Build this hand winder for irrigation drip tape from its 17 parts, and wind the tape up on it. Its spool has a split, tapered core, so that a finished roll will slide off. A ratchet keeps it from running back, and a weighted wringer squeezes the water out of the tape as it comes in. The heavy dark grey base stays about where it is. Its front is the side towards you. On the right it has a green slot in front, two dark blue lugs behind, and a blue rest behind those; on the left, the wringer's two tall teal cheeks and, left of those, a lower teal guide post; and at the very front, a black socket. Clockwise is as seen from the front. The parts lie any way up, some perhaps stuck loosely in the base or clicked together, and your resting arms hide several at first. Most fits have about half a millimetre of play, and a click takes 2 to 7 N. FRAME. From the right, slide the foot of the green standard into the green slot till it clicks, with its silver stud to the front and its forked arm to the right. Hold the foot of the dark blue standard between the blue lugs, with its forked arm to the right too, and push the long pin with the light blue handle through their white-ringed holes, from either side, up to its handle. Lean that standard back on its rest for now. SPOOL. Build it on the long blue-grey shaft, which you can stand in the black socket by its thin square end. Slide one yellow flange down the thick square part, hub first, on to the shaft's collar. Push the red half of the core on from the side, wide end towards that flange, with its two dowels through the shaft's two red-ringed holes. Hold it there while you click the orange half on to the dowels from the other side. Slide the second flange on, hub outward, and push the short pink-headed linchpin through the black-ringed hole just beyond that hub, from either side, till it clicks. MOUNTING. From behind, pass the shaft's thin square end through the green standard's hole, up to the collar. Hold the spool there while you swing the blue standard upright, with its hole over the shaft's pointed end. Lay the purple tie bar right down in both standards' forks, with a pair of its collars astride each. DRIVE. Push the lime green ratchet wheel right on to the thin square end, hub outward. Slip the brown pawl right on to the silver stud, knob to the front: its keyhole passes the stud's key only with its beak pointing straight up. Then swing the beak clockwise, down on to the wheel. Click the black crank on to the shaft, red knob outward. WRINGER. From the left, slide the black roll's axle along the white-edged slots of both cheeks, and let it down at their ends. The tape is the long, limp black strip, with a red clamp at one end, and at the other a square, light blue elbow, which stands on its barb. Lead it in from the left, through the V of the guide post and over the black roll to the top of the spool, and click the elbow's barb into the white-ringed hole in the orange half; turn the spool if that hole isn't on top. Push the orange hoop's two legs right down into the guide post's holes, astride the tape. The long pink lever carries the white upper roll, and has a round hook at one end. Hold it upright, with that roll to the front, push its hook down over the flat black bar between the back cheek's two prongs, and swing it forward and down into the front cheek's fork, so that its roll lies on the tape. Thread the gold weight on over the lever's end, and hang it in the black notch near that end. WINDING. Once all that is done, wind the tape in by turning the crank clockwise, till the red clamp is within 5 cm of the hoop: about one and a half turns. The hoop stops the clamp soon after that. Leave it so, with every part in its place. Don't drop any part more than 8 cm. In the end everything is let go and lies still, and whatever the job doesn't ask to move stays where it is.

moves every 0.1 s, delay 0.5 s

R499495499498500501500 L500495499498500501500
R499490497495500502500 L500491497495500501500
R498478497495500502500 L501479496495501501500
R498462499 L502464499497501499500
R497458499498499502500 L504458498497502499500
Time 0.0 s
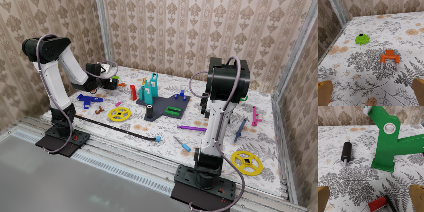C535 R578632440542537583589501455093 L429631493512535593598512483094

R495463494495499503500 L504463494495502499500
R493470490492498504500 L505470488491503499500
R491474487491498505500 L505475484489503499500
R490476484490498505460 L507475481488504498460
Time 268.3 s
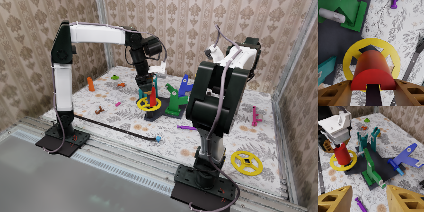C535 R543588418444544571579501562039 L492610432528596498498498400047

L490502502501499504490
L489503502501499505490
L487503502501499505490
L486504502501499506490
L485504503501499506490
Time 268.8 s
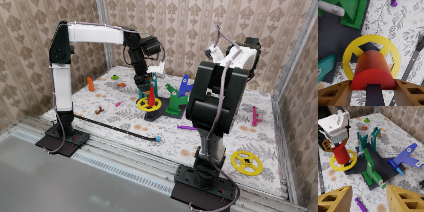C535 R543588418444544571579501562039 L491610432528596498499498400047

L483505503501499507490
L482505503501498507490
L481506503501498508490
L479506503501498509490
L478506503501498509490
L477507503501498510490
L475507503501498511490
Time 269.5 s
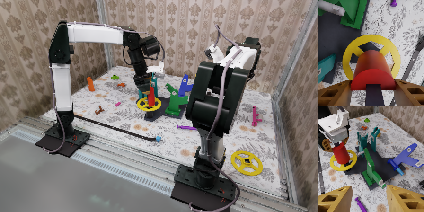C535 R543588418444544571579501562039 L491610432529596498498498400047

L500500500500500500490
hold
hold
hold
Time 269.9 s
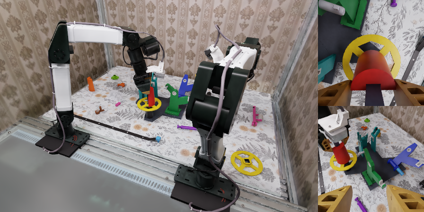C535 R543588418444544571579501562039 L491610433529596497498498400047

L499500501500500501515
L499500501500500500515
L499500501500500500514
hold
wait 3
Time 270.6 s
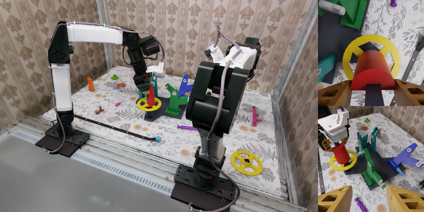C535 R543588418444544571579501562039 L490610433529596497498498400053

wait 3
L495490498500500502500
L490479496499500504500
L493467499500500501500
L500458503502500497500
L501470503
L499484501
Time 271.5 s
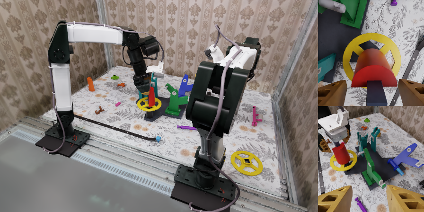C535 R543588418444544571579501562039 L490611433529596497498497400060

L498494500
L499496500
L501495501
L502495501
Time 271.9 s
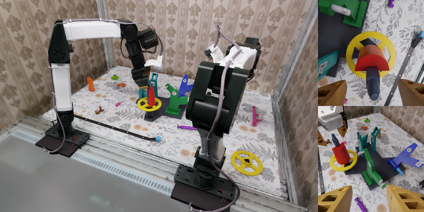C535 R543588418444544571579501562039 L489602433529596497498498400060

L503495502
L503496502
L502499501
hold
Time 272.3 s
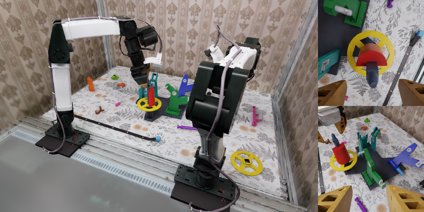C535 R543588418444544571579501562039 L488601432528596497498497400060

hold
hold
hold
hold
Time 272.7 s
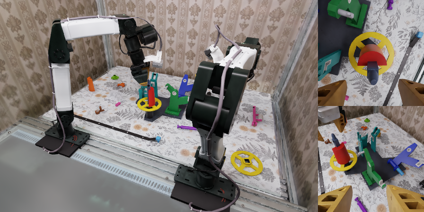C535 R543588418444544571579501562039 L489599433530595498498498400060

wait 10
L492490503
L483478506
L472479516501497500500
L464486524501495499500
L465492520501495499500
L462496517501496499500
L462499515501497500500
L460504518500496500500
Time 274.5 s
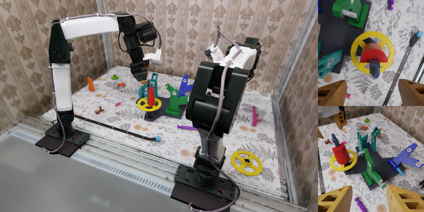C535 R543588418444544571579501562039 L487596434530595498499499400060

L460505520500495500512
L461505520500495499512
L464504519501496498506
L465505519501496498500
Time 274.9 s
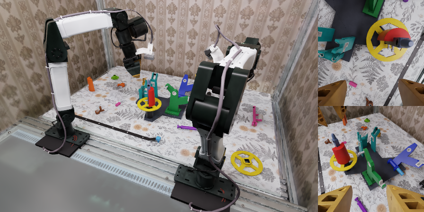C535 R543588418444544571579501562039 L478595443529596502507500400060

L467506519500497498500
L469507520500497498500
L480504512501499497500
L481504512501499496500
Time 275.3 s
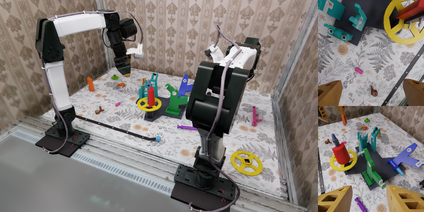C535 R543588418444544571579501562039 L465598452525597504516500401071

L478504515501498496500
L472504521502496496500
L468505524502495496500
L470507522501496496500
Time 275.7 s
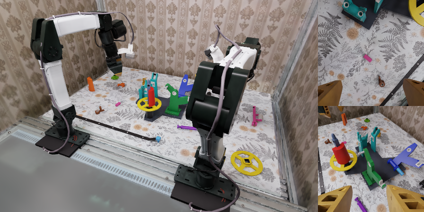C535 R543588418444544571579501562039 L453600460522597505523500403071

L471509522500497497500
L472512523500497497500
L472514524499497497500
L473512525500496497500
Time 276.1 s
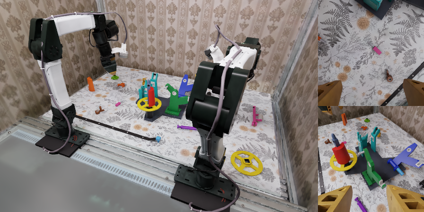C535 R543588418444544571579501562039 L444602467521597507529501404071

L472510525500496497500
L472508526500496497500
L473506527501496497500
L472506527501496496500
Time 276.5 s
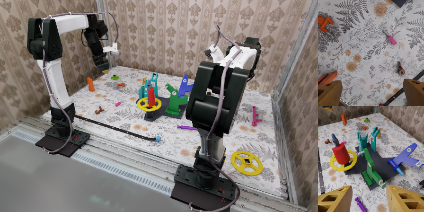C535 R543588418444544571579501562039 L432604474520598510537502407071

L472506527501496496500
L473506526501496496500
L474506528502496497500
L475506529503496497500
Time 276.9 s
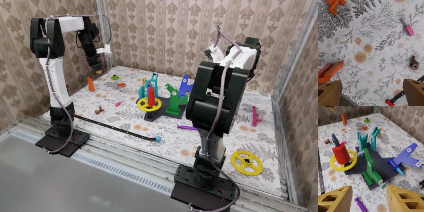C535 R543588418444544571579501562039 L420608482518598509544500410071

L476505530504496497500
L481504525504497497500
L485508520503497496500
L489511516502498496500
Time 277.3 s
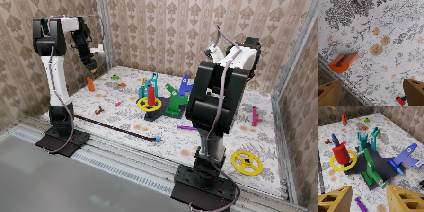C535 R543588418444544571579501562039 L409610491517598510550500414071

L490513514502498496500
L492512514502498496500
L496508511503499496500
L499507509503499496500
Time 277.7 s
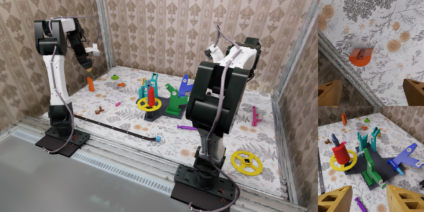C535 R543588418444544571579501562039 L400613498516598513555502417071

L501507507502500496500
L501510505501500496500
L501512504501500496500
L501513501500500496500
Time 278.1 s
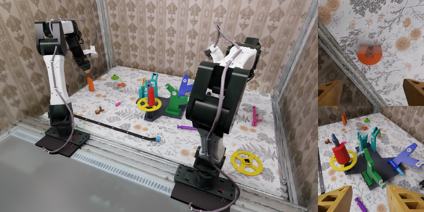C535 R543588418444544571579501562039 L395617501515598512558501418071

L502515498498500496500
L503514497498500496500
L503512497498500496500
L503511497498500496500
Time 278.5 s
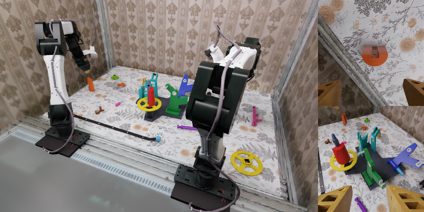C535 R543588418444544571579501562039 L394618503515598514558503419071

L503509497499500496500
L503509497499500496500
L503509497499500496500
L503506498499500496500
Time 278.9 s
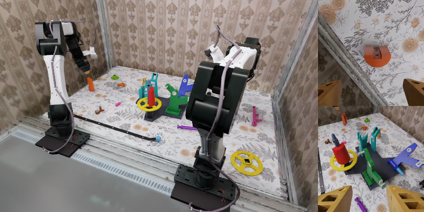C535 R543588418444544571579501562039 L394619503515598515559503419071

L503503500
L502502501
L502502500
hold
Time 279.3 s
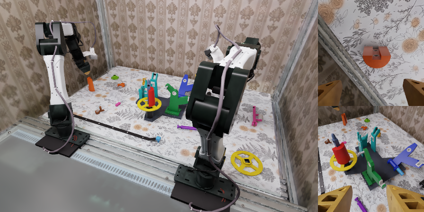C535 R543588418444544571579501562039 L394620503516598514559502419071

hold
hold
hold
hold
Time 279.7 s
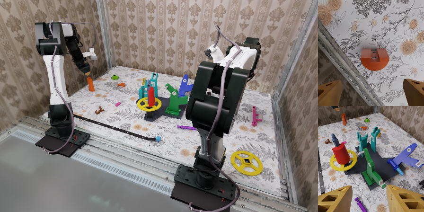C535 R543588418444544571579501562039 L395621503519597514559500419071

hold
L500503501
L500505502501500501500
L501507503
L501508503
L502506504
L502505503
L503506503
L503506503
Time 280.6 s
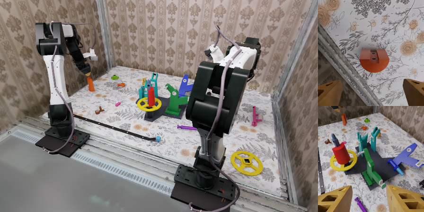C535 R543588418444544571579501562039 L395623503519597513559499419071

L502505503
L502505503
L502506504
L503506503
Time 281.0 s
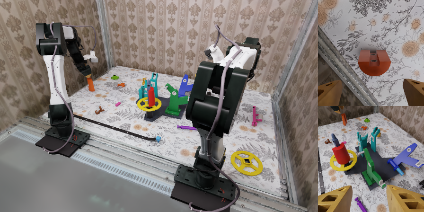C535 R543588418444544571579501562039 L395625503519597513559500419071

L503506504
L504507504
L504506504
L504507503
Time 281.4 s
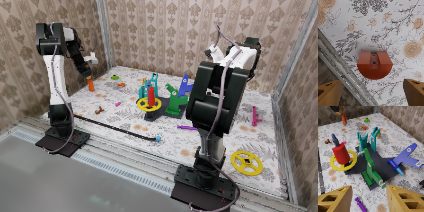C535 R543588418444544571579501562039 L395627503519597514559500419071

L505508503
L505507503
L505507504
L506507504
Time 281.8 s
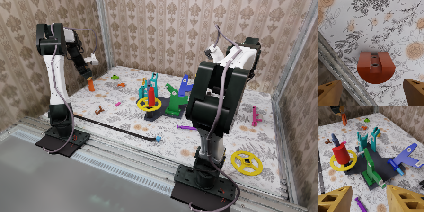C535 R543588418444544571579501562039 L395630503519597514559500419071

L506506504
L506507501499500501500
L506507500
L506505500
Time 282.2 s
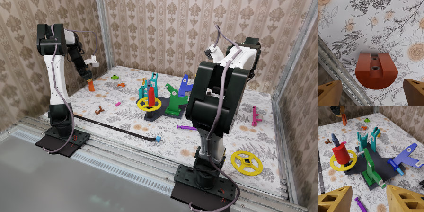C535 R543588418444544571579501562039 L395632503519597514559500419071

L505503500
L505500502
L504500502
L504500501
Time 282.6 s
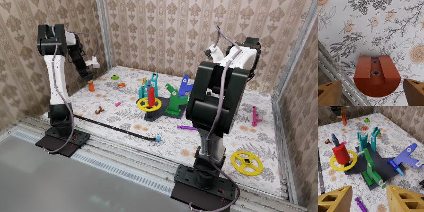C535 R543588418444544571579501562039 L395634503519597514558500419071

L504500501
L503500501
hold
hold
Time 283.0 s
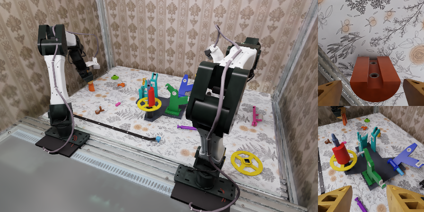C535 R543588418444544571579501562039 L396635503519597513558499419071

L498500500
L498500500
L498500500
hold
hold
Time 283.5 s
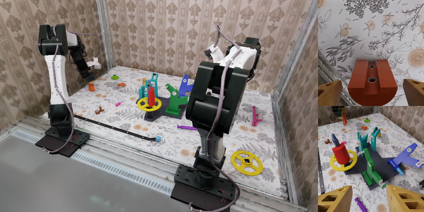C535 R543588418444544571579501562039 L397635503519597513558499419071

L499500500500500500460
L500500500500500500460
L500500500500500500460
L500500500500500500460
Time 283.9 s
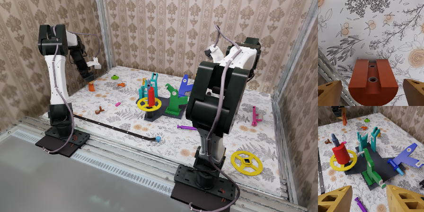C535 R543588418444544571579501562039 L397635503519597513559500419071

L500500500500500500460
L500500500500500500460
hold
hold
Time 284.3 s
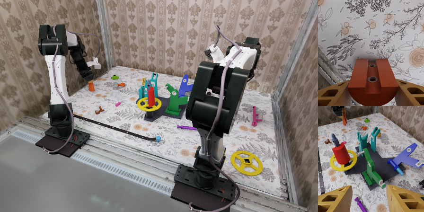C535 R543588418444544571579501562039 L397635503518597513559500419047

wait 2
L500487496498500500490
L501474492
L509459489499502500490
L517446488502503500490
L526448479503506500490
L531452471503507500490
L533459464502507500490
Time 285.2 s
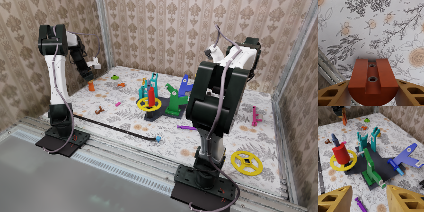C535 R543588418444544571579501562039 L397635503518597513559499419047

L524473467500505500490
L522481466498504500490
L522483465498504500490
L527480461499505500490
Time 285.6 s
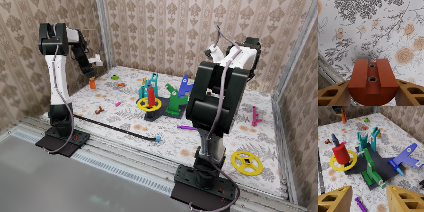C535 R543588418444544571579501562039 L402628501518598511555499417047

L523478468500505500490
L523477469501505500490
L523479467500504500490
L528481461499505500490
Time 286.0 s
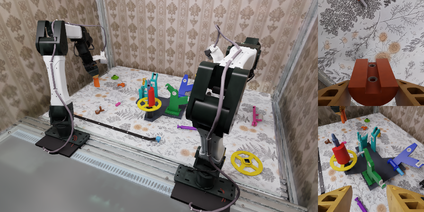C535 R543588418444544571579501562039 L411622493519598510549499413047

L521481469500504500490
L520480469501504500490
L520481468500504500490
L526481462500505500490
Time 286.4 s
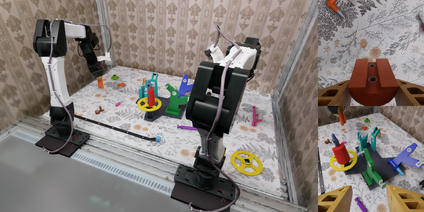C535 R543588418444544571579501562039 L420620485519598508542499409047

L520482469500504499490
L518482470500503499490
L519481469500503500490
L525481465501505500490
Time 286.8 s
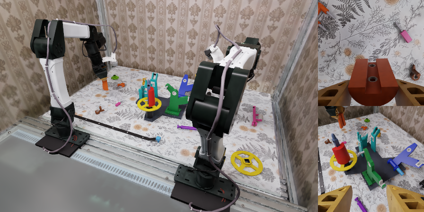C535 R543588418444544571579501562039 L429618477519598506536499407047

L519482469501504499490
L516483470500503500490
L517485469499503500490
L523486465499505501490
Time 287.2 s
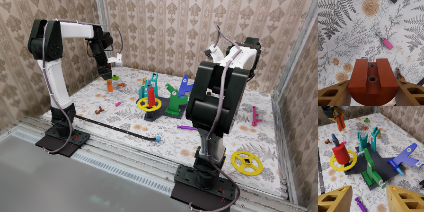C535 R543588418444544571579501562039 L438615470520598505529499404047

L518485471499504500490
L516483473500502499490
L517480474501502499490
L524477470502504499490
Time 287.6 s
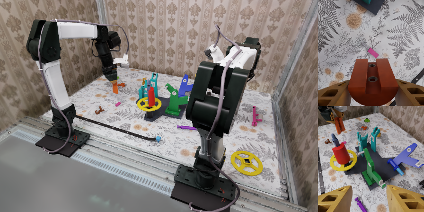C535 R543588418444544571579501562039 L447613462520598503523499403047

L520477475502504498490
L521475480503503496490
L523477481503502496490
L529476478503504496490
